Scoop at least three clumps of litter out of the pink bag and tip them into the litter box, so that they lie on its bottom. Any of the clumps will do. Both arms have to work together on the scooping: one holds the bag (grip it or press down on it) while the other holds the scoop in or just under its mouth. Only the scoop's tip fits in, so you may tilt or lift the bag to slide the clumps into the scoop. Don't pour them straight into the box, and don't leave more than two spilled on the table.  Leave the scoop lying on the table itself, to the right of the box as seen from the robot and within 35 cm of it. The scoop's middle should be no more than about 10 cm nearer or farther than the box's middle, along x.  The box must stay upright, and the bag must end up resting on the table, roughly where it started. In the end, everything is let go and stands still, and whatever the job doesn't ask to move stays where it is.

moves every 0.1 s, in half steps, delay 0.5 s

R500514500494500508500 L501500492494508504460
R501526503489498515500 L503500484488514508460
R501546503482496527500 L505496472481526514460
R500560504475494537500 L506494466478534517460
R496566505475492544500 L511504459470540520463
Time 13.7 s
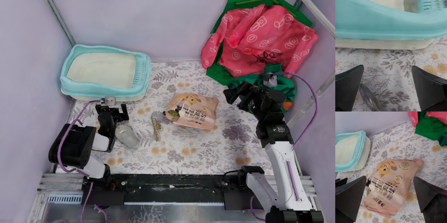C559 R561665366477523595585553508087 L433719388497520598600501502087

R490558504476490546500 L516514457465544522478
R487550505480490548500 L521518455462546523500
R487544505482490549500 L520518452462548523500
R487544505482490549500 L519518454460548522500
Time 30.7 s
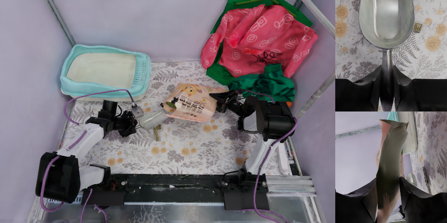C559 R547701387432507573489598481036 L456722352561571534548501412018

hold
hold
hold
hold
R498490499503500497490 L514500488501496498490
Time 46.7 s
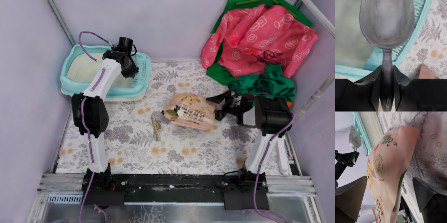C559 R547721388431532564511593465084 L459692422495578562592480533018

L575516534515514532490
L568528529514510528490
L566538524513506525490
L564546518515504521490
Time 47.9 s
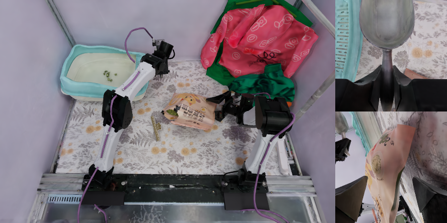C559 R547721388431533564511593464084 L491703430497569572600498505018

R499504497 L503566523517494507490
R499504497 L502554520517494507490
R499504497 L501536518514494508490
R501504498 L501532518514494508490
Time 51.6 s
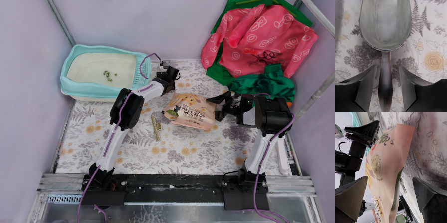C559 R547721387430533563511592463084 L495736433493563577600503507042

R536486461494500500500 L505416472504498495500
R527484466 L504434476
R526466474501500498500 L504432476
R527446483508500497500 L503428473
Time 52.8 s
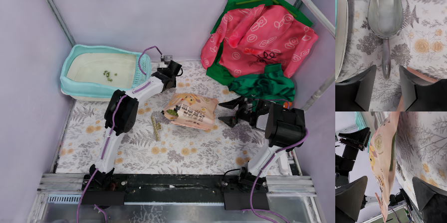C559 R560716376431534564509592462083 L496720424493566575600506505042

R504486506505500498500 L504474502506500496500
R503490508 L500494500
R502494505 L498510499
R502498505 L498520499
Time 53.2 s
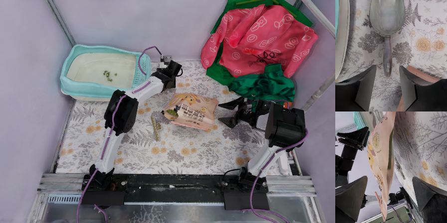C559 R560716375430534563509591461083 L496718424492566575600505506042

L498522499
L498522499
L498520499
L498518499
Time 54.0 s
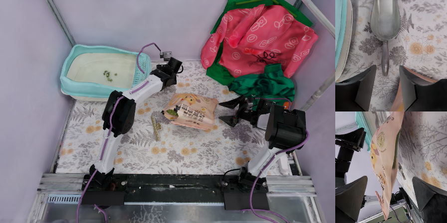C559 R561714376430533563511592463083 L497713424494563577600502506042

L498512499
L500510500
L500510500
L500510500
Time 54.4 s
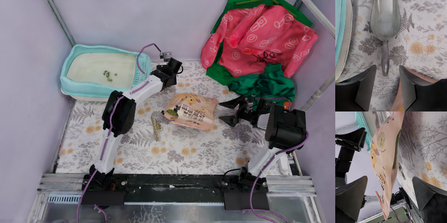C559 R561714376430533564511592463083 L497713424494563578600502506042

L500508500
hold
hold
hold
hold
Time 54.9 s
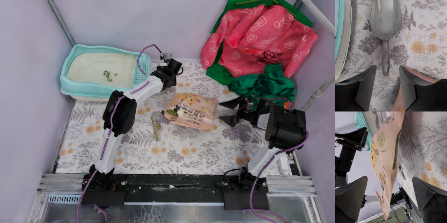C559 R561714376430533564511592463083 L496715424493563577600503506042

done
